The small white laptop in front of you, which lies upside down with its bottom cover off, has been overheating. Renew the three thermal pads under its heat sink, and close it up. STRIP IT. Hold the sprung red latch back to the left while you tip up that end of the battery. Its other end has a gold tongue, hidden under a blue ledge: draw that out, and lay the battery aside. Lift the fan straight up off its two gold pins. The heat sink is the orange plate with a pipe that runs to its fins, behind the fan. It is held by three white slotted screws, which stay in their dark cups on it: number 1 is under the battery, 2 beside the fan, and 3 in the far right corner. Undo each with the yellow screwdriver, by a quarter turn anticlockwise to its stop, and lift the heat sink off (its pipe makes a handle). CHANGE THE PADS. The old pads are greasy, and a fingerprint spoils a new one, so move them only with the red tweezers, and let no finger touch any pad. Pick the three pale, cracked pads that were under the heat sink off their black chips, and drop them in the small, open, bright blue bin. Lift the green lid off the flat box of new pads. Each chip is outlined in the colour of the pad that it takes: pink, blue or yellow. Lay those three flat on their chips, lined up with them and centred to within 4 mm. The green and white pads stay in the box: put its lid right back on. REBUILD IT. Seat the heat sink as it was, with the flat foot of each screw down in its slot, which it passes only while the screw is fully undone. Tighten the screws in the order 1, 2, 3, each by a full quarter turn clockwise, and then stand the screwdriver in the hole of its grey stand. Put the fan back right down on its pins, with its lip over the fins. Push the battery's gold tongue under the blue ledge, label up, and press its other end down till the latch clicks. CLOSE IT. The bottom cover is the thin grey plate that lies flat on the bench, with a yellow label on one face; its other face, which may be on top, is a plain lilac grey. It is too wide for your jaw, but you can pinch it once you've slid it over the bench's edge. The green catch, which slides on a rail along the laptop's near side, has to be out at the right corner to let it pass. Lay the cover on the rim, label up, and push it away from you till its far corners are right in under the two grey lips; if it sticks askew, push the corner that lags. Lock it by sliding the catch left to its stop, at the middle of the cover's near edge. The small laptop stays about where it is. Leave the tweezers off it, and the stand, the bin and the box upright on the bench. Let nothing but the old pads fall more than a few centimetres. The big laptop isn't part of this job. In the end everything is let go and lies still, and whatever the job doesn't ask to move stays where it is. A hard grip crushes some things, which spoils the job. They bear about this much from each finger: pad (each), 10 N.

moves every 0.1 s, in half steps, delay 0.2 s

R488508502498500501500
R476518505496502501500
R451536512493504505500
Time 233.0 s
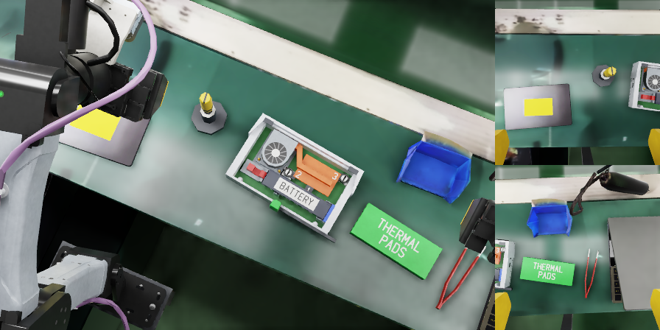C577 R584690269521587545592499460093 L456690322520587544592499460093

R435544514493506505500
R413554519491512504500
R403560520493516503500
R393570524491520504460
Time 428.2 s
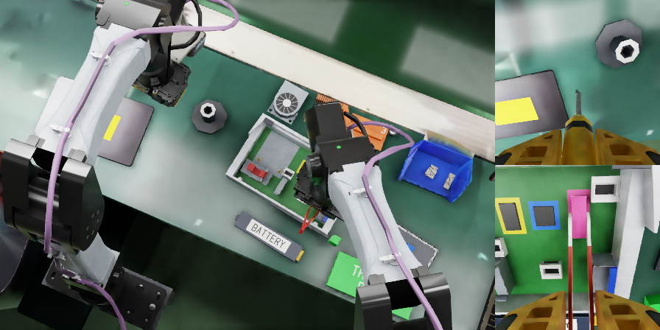C577 R529756290498600497585500448016 L464734330500600499585499448019

hold
hold
R500500500500500500506
R500500500500500500506
R500500500500500500505
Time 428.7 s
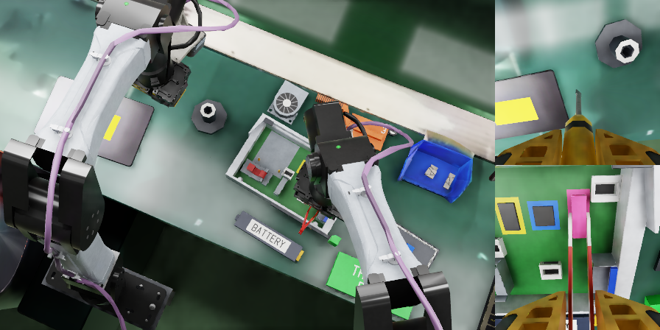C577 R529756290498600497585500448017 L464734330500600499585499448019

hold
hold
hold
hold
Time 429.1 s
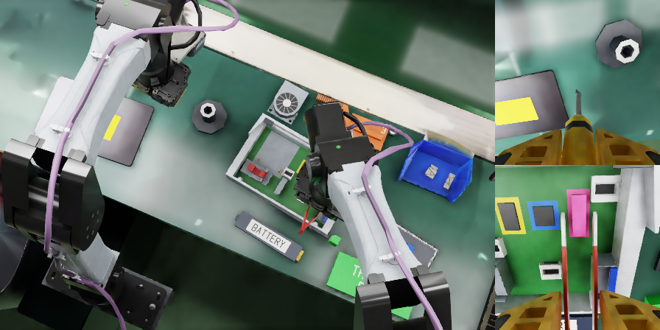C577 R529756290498600497585500448022 L464734330500600499585499448019

hold
R500494500
R500488500
R500482500
R500476500
R500462500
R500448500
R506424498
R510404492
R534410465
R559420441499502503500
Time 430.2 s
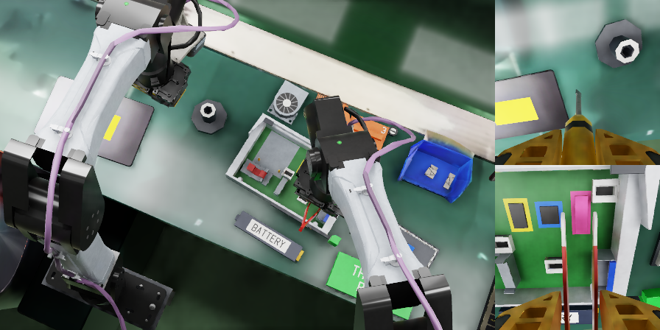C577 R529751291498600496585500448022 L464734330500600499585499448019

R583436416
R600458399494500502500
R595474397492498501500
R585480405494494502500
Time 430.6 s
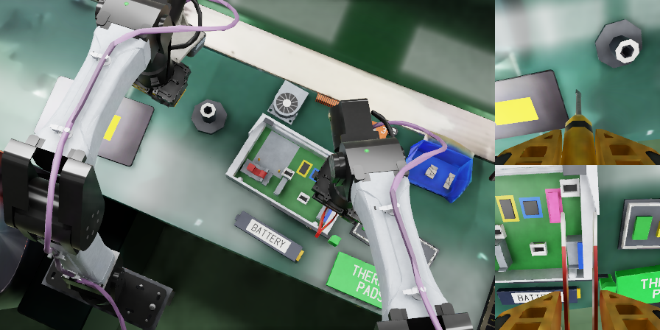C577 R539743283497600498583501444022 L464734330500600499585499448019

R573480416496492501500
R569478422497490503500
R559480430499490503500
R551484433498490501500
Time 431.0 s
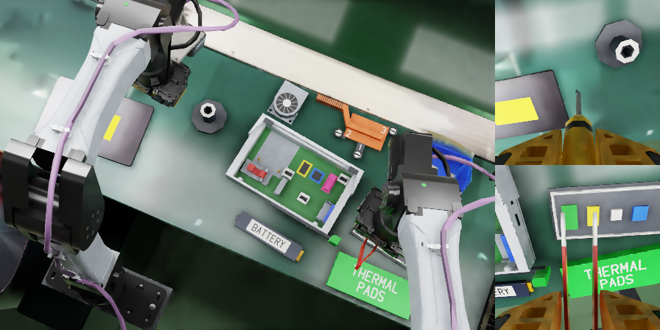C577 R553743272496600495581500442022 L464734330500600499585499448019

R539494440496490501500
R531502447496490501500
R521514460498490501500
R514520469500492500500
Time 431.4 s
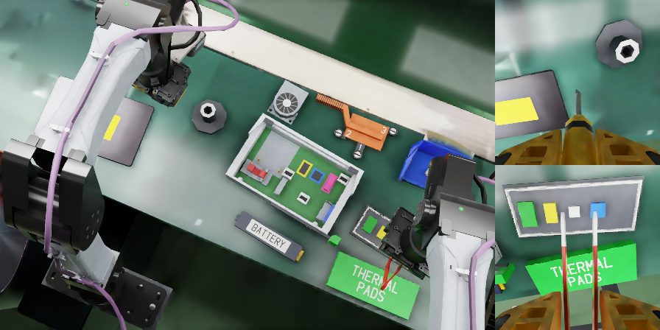C577 R560744264495600494582501442022 L464734330500600499585499448019

R511522485506492498500
R512524498509494496500
R511524502511496496500
R510526505509496496500
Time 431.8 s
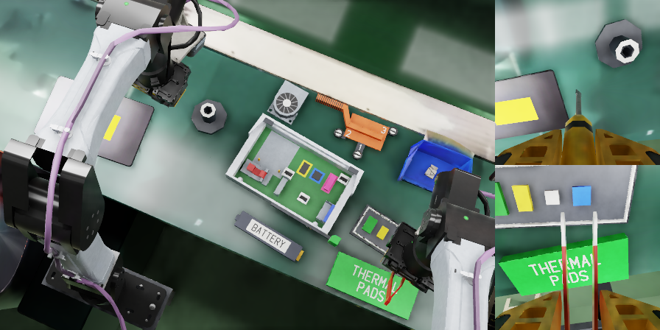C577 R561749260493599490583500444022 L464734330500600499585499448019

R511520506509496496500
R511514506507496497500
R510508505505498496500
R509504501
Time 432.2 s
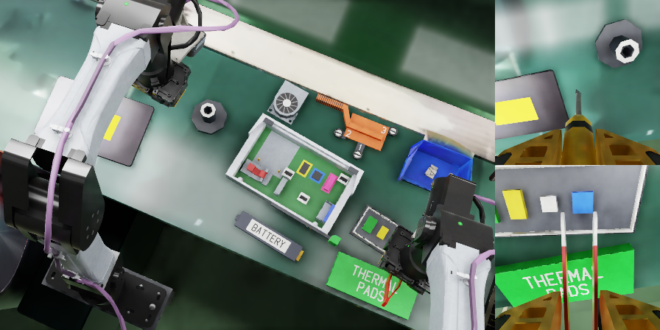C577 R561753260494600492583501445022 L464734330500600499585499448019

R507502497
R507502495
R507500495
R507500495
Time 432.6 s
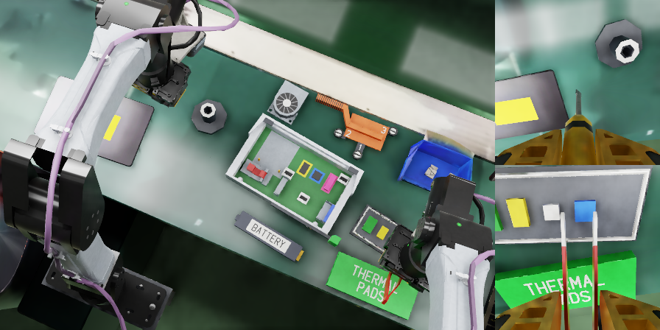C577 R561754261495600494583501445022 L464734330500600499585499448019

R506498498
R504498499
hold
hold
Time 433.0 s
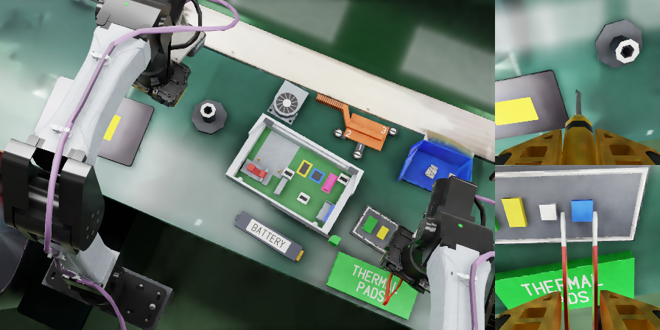C577 R561754261495600494583501445022 L464734330500600499585499448019

R504504499
R506508500
R506514500
R504516500
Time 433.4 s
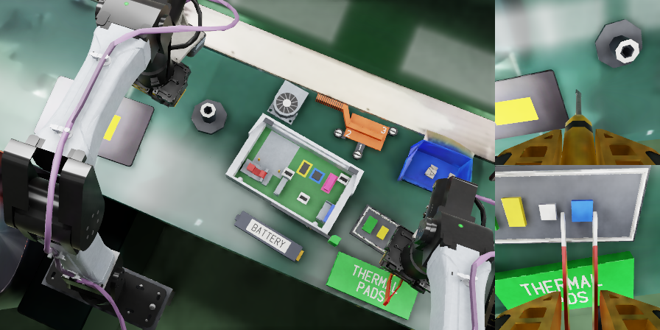C577 R562755260495600494584501445022 L464734330500600499585499448019

R503516501
R503510503
R503506503
R503504503
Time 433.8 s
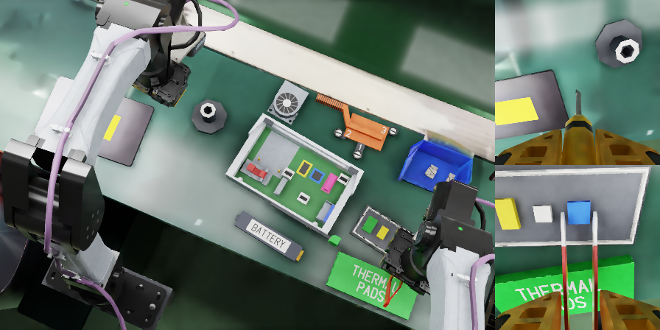C577 R562756260495600494584501445022 L464734330500600499585499448019

R503504501
R503504501
R503504501
hold
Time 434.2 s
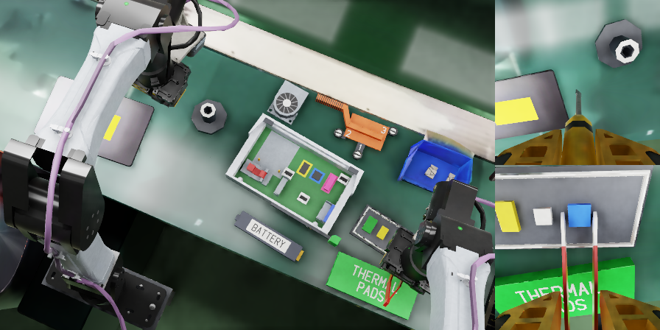C577 R562757261495600494584501445022 L464734330500600499585499448019

hold
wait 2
R500498500500500500495
R500498500500500500495
hold
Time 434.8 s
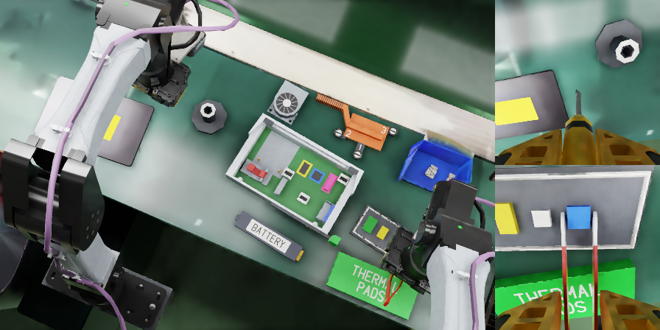C577 R562757261495600494584501445021 L464734330500600499585499448019

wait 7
R500490500
R500484500
R500470500
R500454500
R500444500
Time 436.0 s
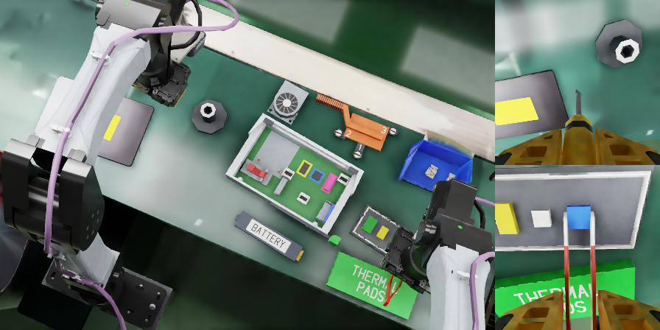C577 R562757260495600494584501445019 L464734330500600499585499448019

R499442498
R498454494
R497466493
R497476493
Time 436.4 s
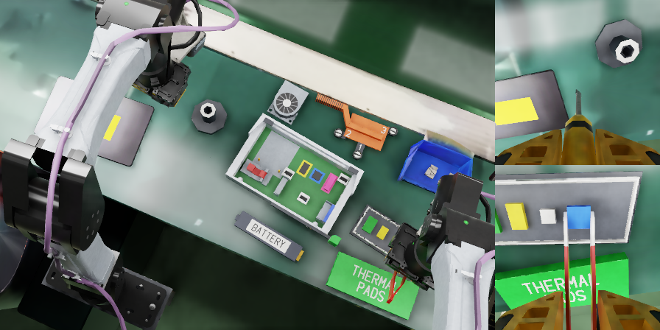C577 R563751262495600494584501445019 L464734330500600499585499448019

R498478494
R499478496
R500480500
R500488500
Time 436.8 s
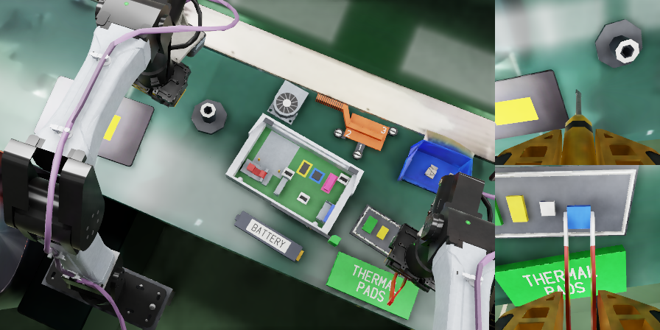C577 R562750261494600493584501445019 L464734330500600499585499448019

R500496500
hold
hold
hold
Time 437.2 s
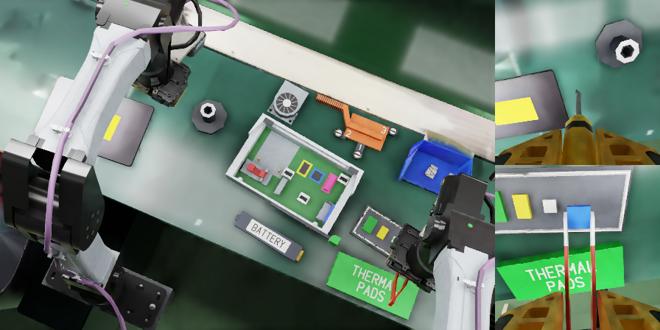C577 R562748261495600494584501445019 L464734330500600499585499448019

hold
R501486502
R499472503
R484456515
R469448525
R437462543
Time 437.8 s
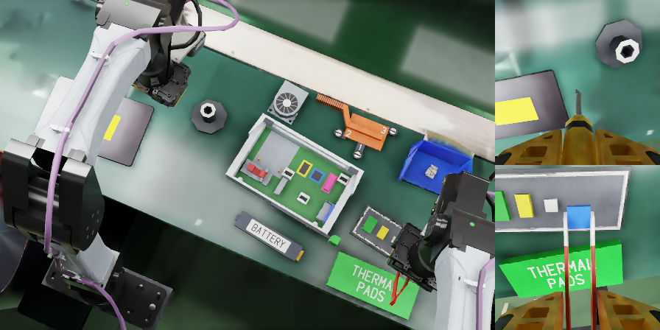C577 R562746261495600494584501445019 L464734330500600499585499448019

R411482558496500501500
R397502566493502503500
R396516570491506504500
R404518569491510504500
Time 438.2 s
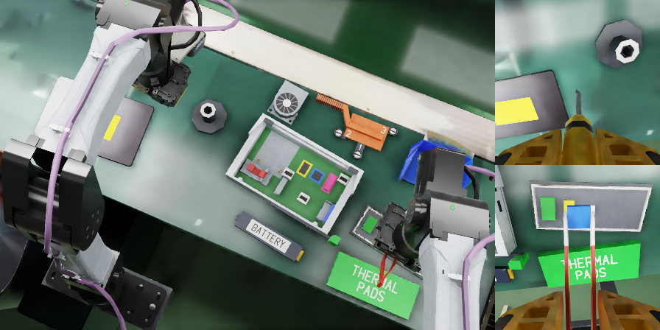C577 R552738271497600497587501451019 L464734330500600499585499448019

R408514568493512505500
R414514561495512504500
R420514554493510505500
R427518545493508503500
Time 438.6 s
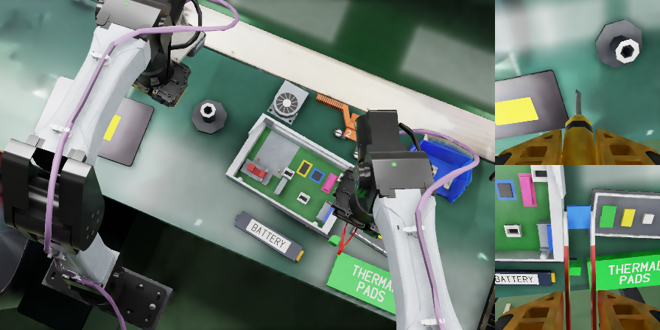C577 R538738283498600497587501451019 L464734330500600499585499448019

R432520541491508504500
R442530529491508504500
R448536522491506504500
R459548511491506504500
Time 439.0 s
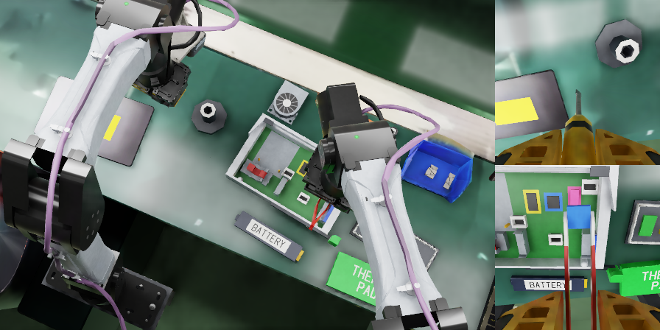C577 R529738291498600498587501451019 L464734330500600499585499448019

R466554511491506505500
R472560511493504505500
R476566511498504505500
R478572509498504505500
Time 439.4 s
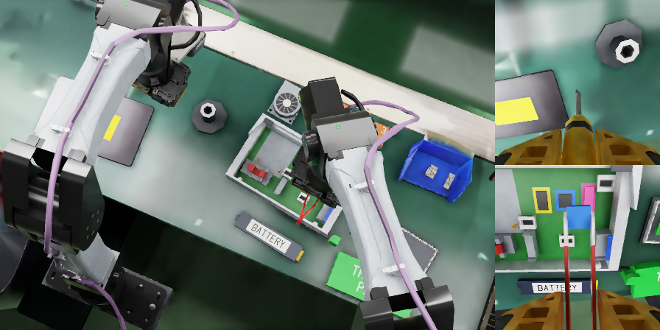C577 R526742292498600495586499450019 L464734330500600499585499448019

R479576502496502506500
R479570502496502506500
R479562502496502506500
R479552502496502506500
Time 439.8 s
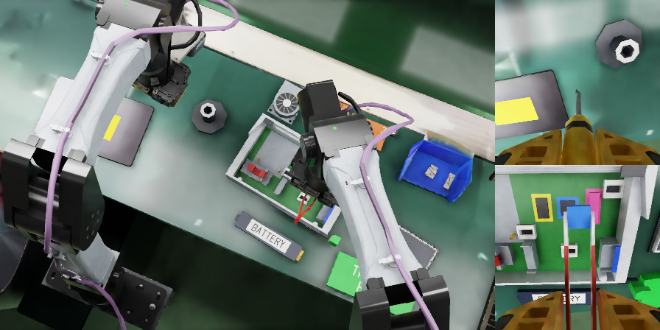C577 R526747293498600495586499449019 L464734330500600499585499448019

R479546502496502506500
R480542497493502505500
R481542495493502505500
R480542493491502505500
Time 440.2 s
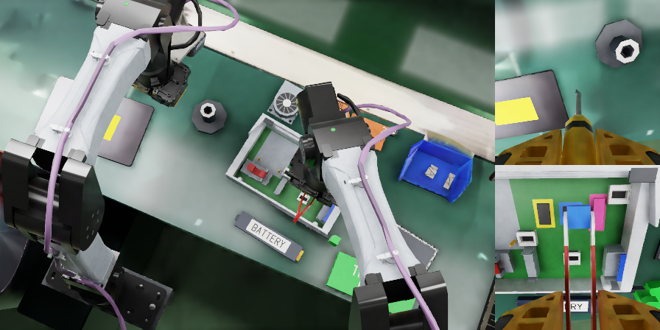C577 R526748294498600497586500449019 L464734330500600499585499448019

R480540493491502505500
R483534494493502505500
R488520496
R494506500
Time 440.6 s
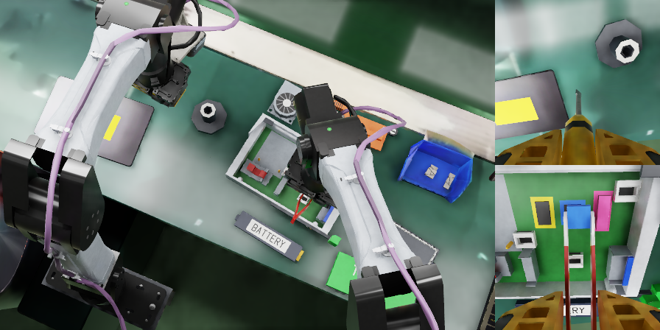C577 R524753293497600493586499449019 L464734330500600499585499448019

R497500503
hold
hold
hold
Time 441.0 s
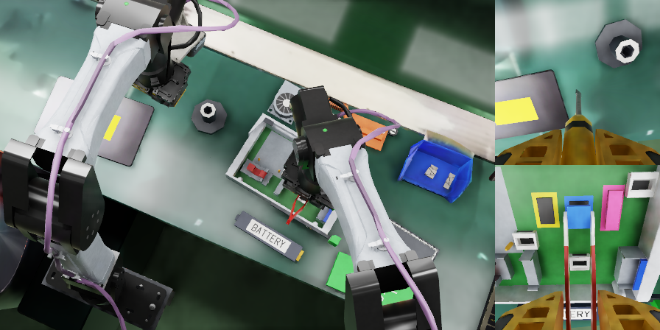C577 R523754293495600494586501448019 L464734330500600499585499448019

hold
R501504497
R501508497
R501512497
R500516500
R501512502
R501508502
